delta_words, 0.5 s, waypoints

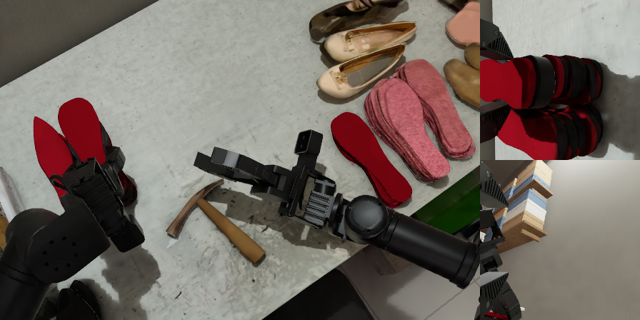R -65 741 232, -86 -45 23, -41 89 19, 83. L -290 839 255, -30 75 59, -89 1 -46, 57. Camera 958, 0 96 29, 100 0 0

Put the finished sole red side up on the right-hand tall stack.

R right 0 open 1 L left 1 down 12 tipaway 0 close 41
